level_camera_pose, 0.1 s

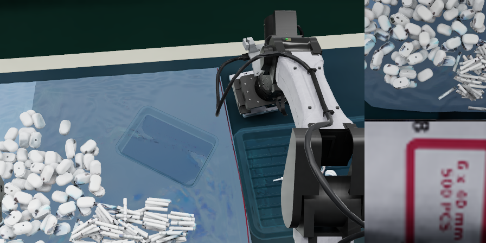R 158 791 517, -8 95 29, 97 1 24, 75. L -260 493 196, -4 90 44, 100 0 9, 94. Camera 805, 0 86 51, 100 0 0
R539698379492595529597501524075 L435623299496590544600500509094

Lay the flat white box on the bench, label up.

R540698379492596528597501524070
